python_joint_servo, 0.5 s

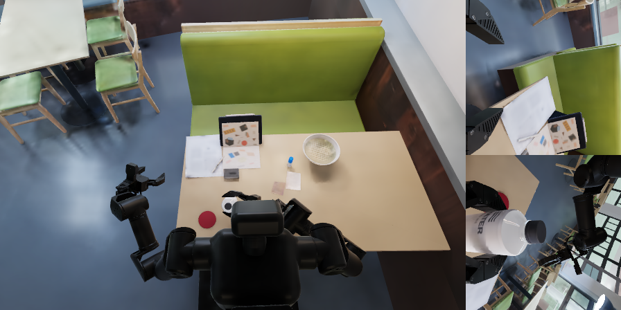R joints 3 -35 37 -133 11 12 44, 281 109 159, 15 92 -35, 89 3 46, 66. L joints -1 26 35 -112 -11 52 -69, 481 464 139, 76 -29 -59, -36 -93 0, 108. Camera -171 49 1343, 52 1 -85, -2 -100 -2
right.servo_j([0.051, -0.615, 0.642, -2.326, 0.189, 0.213, 0.761])
right.gripper.move(0.066)
left.servo_j([-0.013, 0.461, 0.612, -1.954, -0.189, 0.908, -1.201])
left.gripper.move(0.108)

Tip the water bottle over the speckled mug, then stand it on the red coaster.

right.servo_j([-0.116, -0.362, 0.764, -2.156, 0.124, 0.397, 0.925])
right.gripper.move(0.026)
